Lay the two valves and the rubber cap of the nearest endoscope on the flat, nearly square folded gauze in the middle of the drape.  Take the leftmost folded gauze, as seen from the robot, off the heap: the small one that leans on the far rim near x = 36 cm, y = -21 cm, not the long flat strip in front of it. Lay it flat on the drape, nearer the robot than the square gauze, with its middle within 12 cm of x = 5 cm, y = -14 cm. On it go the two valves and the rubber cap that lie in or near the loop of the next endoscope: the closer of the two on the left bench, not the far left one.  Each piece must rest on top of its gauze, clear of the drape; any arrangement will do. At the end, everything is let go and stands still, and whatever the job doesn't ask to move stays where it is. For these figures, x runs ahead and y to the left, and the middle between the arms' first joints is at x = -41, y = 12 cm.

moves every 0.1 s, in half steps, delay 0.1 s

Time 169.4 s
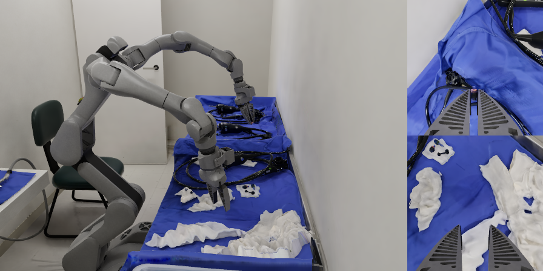C520 R517683562521596516563499422060e422574567 L570671771531594483420516443014e469549778

L557492245484508481500e533500412
L529500230482506486500e531506404
L496514223483502490500e526510399
L460526225485500493500e520514396
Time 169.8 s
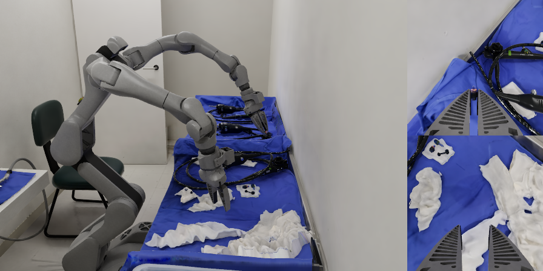C520 R517683562521596516563499422060e422574567 L581669721542586471421520442014e475550761

L423538230486500499500e513520394
L388548246489500507500e508524395
L356556267491498513500e500526396
L327564296498496516500e492528398
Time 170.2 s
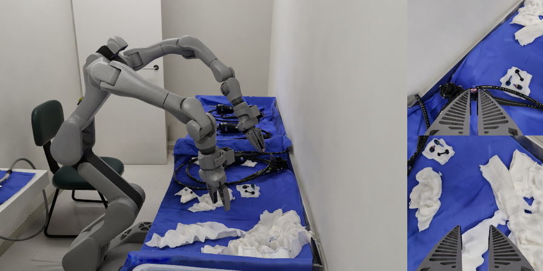C520 R517683562521596516563499422060e422574567 L566675668543583463422513439014e477553741

L306568327502498518500e486528403
L291566358506500521500e481528411
L288558387508500521500e478526420
L291550416512500521500e475524428
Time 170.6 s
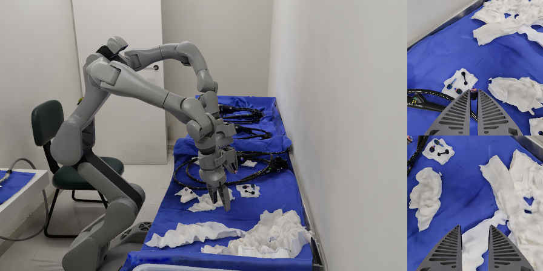C520 R517683562521596516563499422060e422574567 L528686636532588465423503436014e475558723

L305542441514502519500e476522436
L327534461514504517500e476518446
L355526478511504513500e480514458
L392516489509504509500e485510471
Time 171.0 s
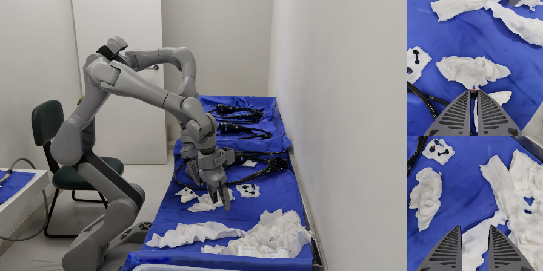C520 R517683562521596516563499422060e422574567 L492693625521594472422498437014e470562712

L437508494507502505500e490506483
L474504501e495504492
L492502503
hold
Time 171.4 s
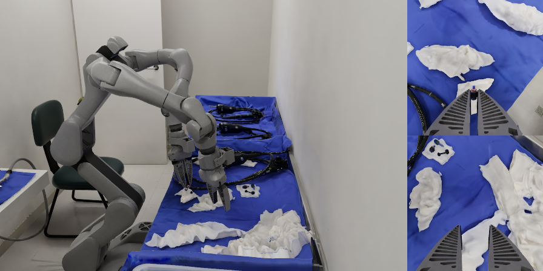C520 R517683562521596516563499422060e422574567 L481695623517595475421498438014e468563708

hold
hold
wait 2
L502518496
L503536492
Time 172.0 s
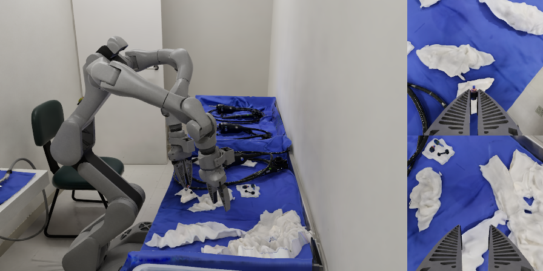C520 R517683562521596516563499422060e422574567 L481695624517596476422498438014e468564708

L505540489
L503534490
L503524494e504530500
L502518496e506526503
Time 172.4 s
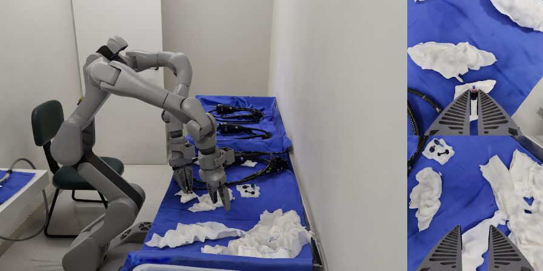C520 R517683562521596516563499422060e422574567 L482702622517596476422498438014e468568706

L502512500
L506504501
L506500501
L506500499
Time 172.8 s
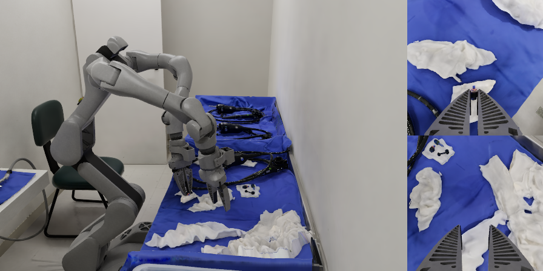C520 R517683562521596516563499422060e422574567 L481703622516596476422498438014e468571706

L506500499500502500514
L506498501500502500509
L502498500500500500505
hold
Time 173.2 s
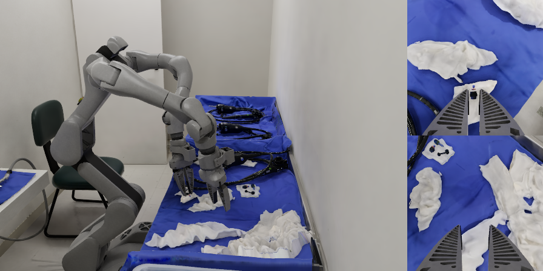C520 R517683562521596516563499422060e422574567 L482703622516596476421498438023e468571706

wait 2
L508496499
L514492501
L510476501
L504464502
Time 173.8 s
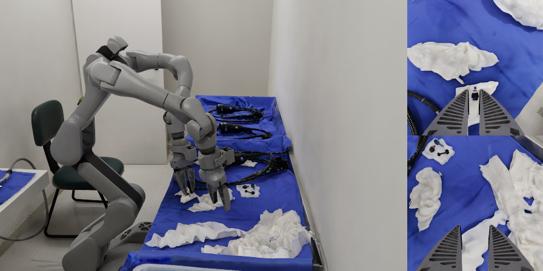C520 R517683562521596516563499422060e422574567 L483702622517596476421498438023e468570706

L495448509500500500506
L489438515500500500506
L495458511
L505484506
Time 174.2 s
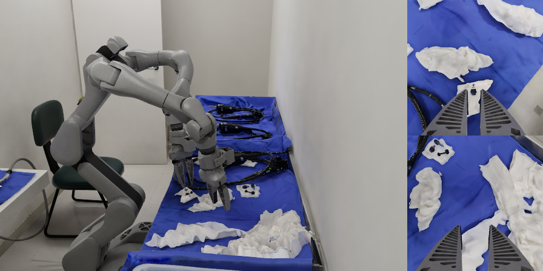C520 R517683562521596516563499422060e422574567 L482693622516596475421497439027e469564709

L504500504
hold
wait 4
L513500509502500498500e502498504
L552498533503498494500e508490517
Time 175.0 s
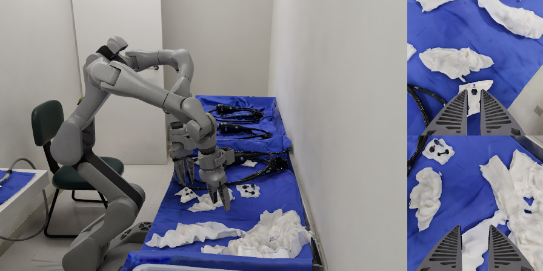C520 R517683562521596516563499422060e422574567 L482691623516595475421497438027e470563711

L605492570505496489500e516480537
L653482607508494483500e524470558
L688472650512490481500e526464576
L704460693514486480500e523456592
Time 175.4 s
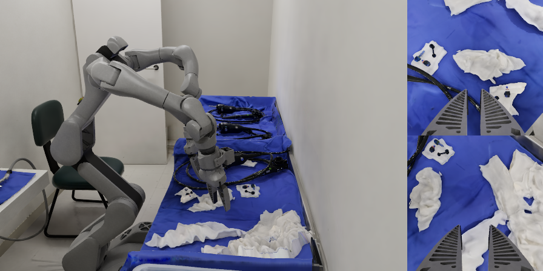C520 R517683562521596516563499422060e422574567 L505690640525595481424507435027e473559718

L709446736518482482500e519448611
L626460652511488489500e509466571
L614454677511486491500e502466580
L624442755517482492500e495456613
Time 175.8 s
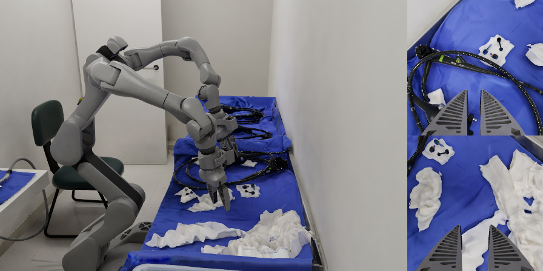C520 R517683562521596516563499422060e422574567 L537683677536593494432522430027e476552735

L594452696513484493500e494468585
L563452703510482497500e485468592
L546450775512476501500e472466621
L533458708510480499500e477476591
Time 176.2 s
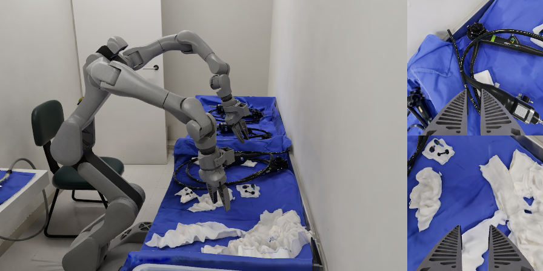C520 R517683562521596516563499422060e422574567 L554674722539592508442532425027e474546753

L499464695506480503500e467482592
L465474749507474509500e453486613
L431482792507466513500e435492635
L400498743501468514500e430502624
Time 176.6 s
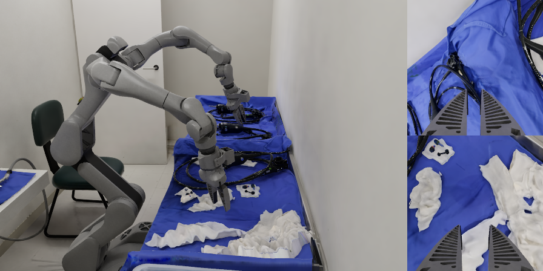C520 R517683562521596516563499422060e422574567 L552668771533592521454535419027e467542775

L381516701498470516500e429514610
L377526653492474517500e433522593
L383534614492478517500e439526576
L399534576491482513500e449526557
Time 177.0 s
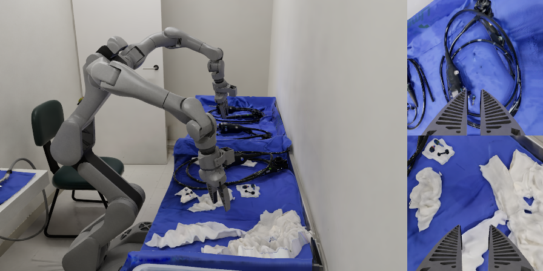C520 R517683562521596516563499422060e422574567 L529672809518595525466530411027e454544795

L421530550493486511500e462520542
L454516525495492507500e476512524
L481506510e489506511
L494500503
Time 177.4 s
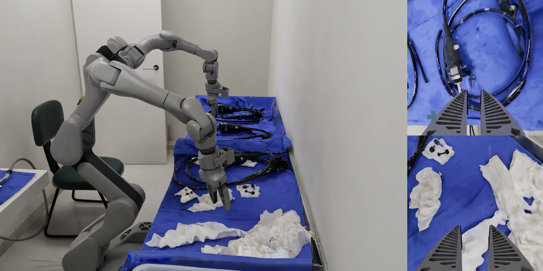C520 R517683562521596516563499422060e422574567 L516677818509597522472524407027e448548803

hold
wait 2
L501520506502498500500
L503540510506496497500
L501554510506496497500
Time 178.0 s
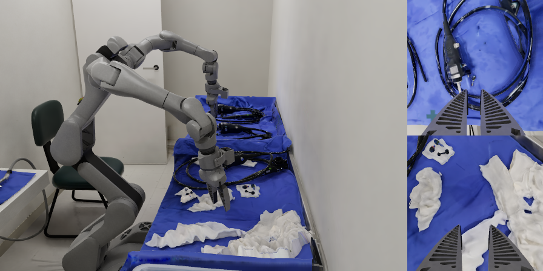C520 R517683562521596516563499422060e422574567 L516679819510597523473525407027e448549803

L501556512504496500500e527514485
L499556512e528516483
L505546512
L503532510
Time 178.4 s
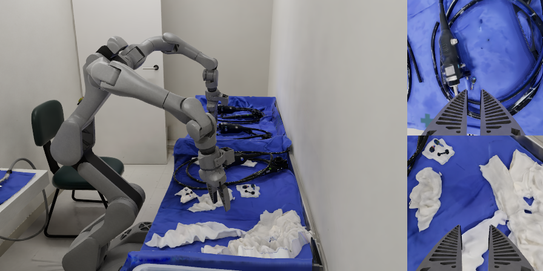C520 R517683562521596516563499422060e422574567 L516689821510596526476527407027e452552801

L501528510
L503526510
L503526508
L505522506
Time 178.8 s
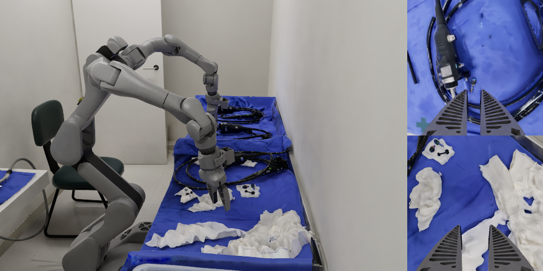C520 R517683562521596516563499422060e422574567 L516694823509596526476527407027e454555800

L504514504
L502512504
L505510506
L505512506
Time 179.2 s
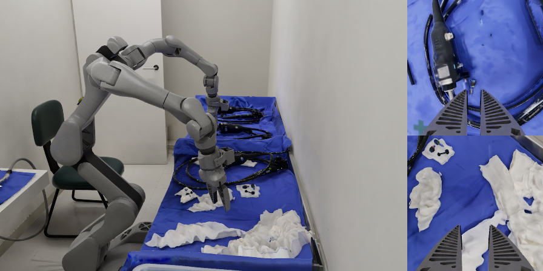C520 R517683562521596516563499422060e422574567 L516697823509596526476527407027e456557800

L504512504
L502512504
L502508504
L504504502
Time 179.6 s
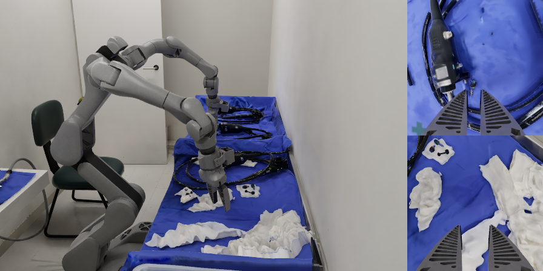C520 R517683562521596516563499422060e422574567 L517699824509596526476527407027e457558799

hold
Le496506504
Le497506506
L492504505
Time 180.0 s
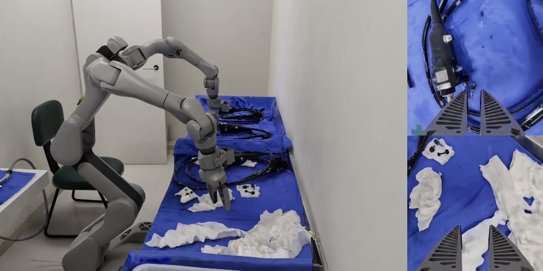C520 R517683562521596516563499422060e422574567 L518699823510596525475527407027e457558799

L496500504
hold
hold
hold
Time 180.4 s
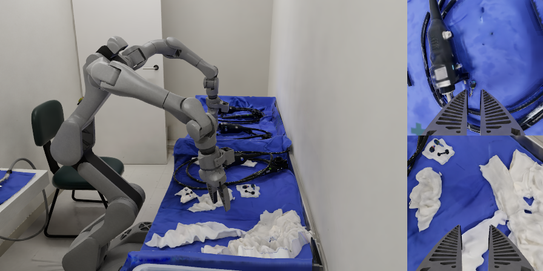C520 R517683562521596516563499422060e422574567 L517700824509596526475527407027e456559800

hold
hold
hold
L502504502
L502510504
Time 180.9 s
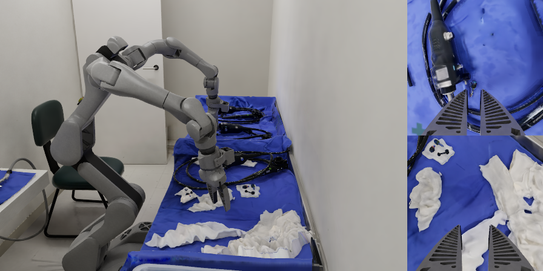C520 R517683562521596516563499422060e422574567 L517699824510596526475527407027e456559800

L502512504
L504508500
L504508500
L504510500
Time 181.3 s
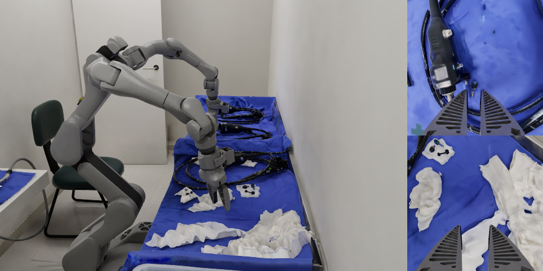C520 R517683562521596516563499422060e422574567 L517701825509596526475528407027e457560799

L504512502
L504510500
L504510500
L504510502
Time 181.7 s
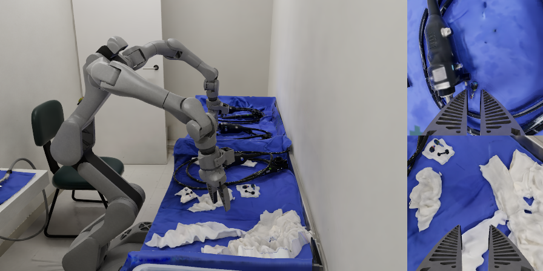C520 R517683562521596516563499422060e422574567 L517703826509596526475528407027e458561799

L504512502
L504508500
L504508500
L506510501
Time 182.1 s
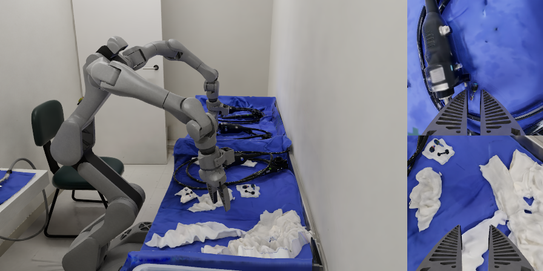C520 R517683562521596516563499422060e422574567 L517705827509596526475528407027e459562799

L504508500
L504504498
L504500498
L504502498500500500495
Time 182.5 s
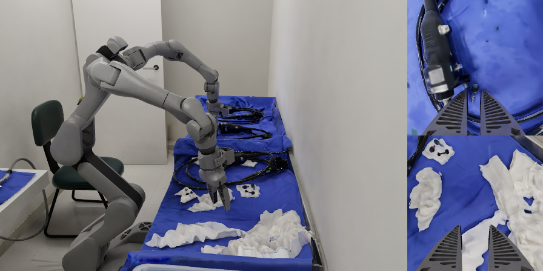C520 R517683562521596516563499422060e422574567 L518706827509596526475528407027e459562798

L504502498500500500495
L504502498498500498492
L502502496498500498493
L500502498500500500492
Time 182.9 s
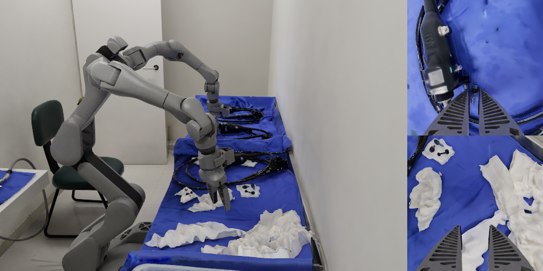C520 R517683562521596516563499422060e422574567 L518706827510596526475528407018e460563798

L500502498500500500494
L498502500500500500494
L498502500500500500495
L500500500500500500495
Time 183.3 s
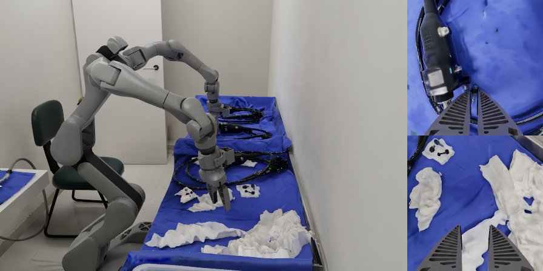C520 R517683562521596516563499422060e422574567 L518706827510596526475528407014e459563798

L500500500500500500506
hold
hold
hold
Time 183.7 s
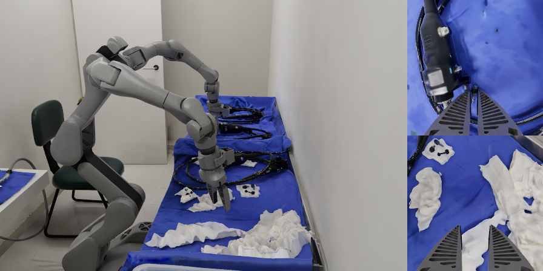C520 R517683562521596516563499422060e422574567 L518706827510596526475528407014e459562798

L500494500
L502488500
L499472492
L492462483
L491434473
L491412467
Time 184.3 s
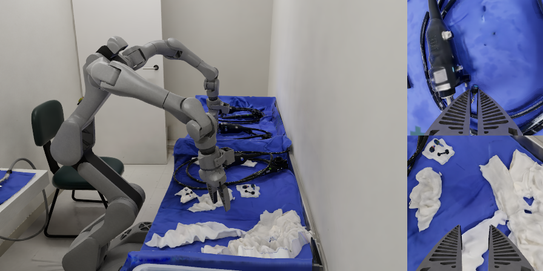C520 R517683562521596516563499422060e422574567 L518700825510596526475528407014e457559799

L497394466
L497388466
L497388468
L497392470e475438488
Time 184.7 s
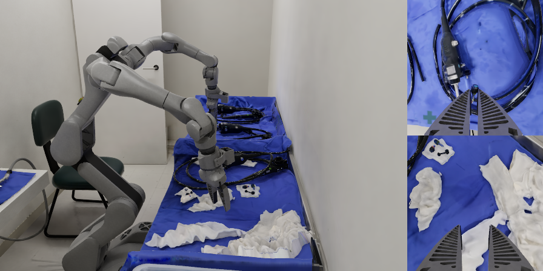C520 R517683562521596516563499422060e422574567 L516681818509596526475527407014e450550802

L500434484e488456485
L514464495
L504492500
hold
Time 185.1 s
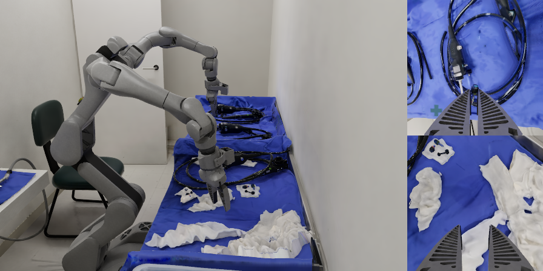C520 R517683562521596516563499422060e422574567 L515670815510596526476528407014e447543800

hold
L509496491e507496493
L539488468501504494500e518490480
L578480434503510488500e532484463
L612476390502516480500e549480443
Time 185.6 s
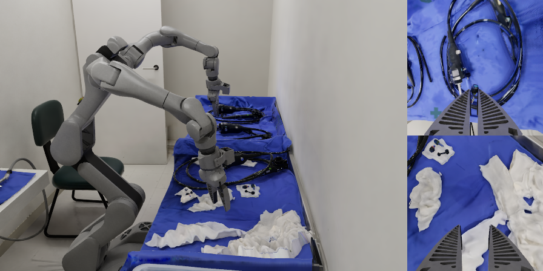C520 R517683562521596516563499422060e422574567 L521668811513596526474528408014e450542797

L625482341500520478500e562482421
L625492284496522478500e573490402
L602510231490524481500e579502384
L559536187487524487500e579518369
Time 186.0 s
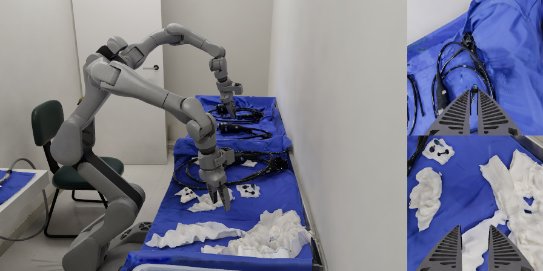C520 R517683562521596516563499422060e422574567 L545664774531593520467530410014e461539782

L522532303491516495500e548518415
L483550287488514499500e543528409
L444558206480514500500e547540383
L446550278484512502500e533532410
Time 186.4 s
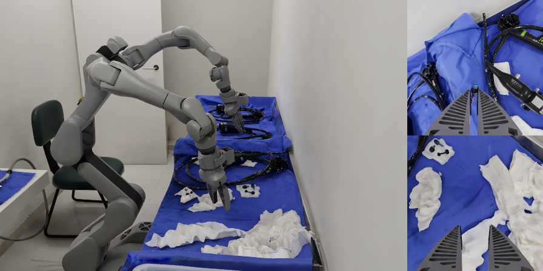C520 R517683562521596516563499422060e422574567 L549670723538592506459523412014e471542763

L403562291487512509500e525542409
L349562234480508516500e523556387
L374550306485508514500e514544416
L355548340488506517500e506546423
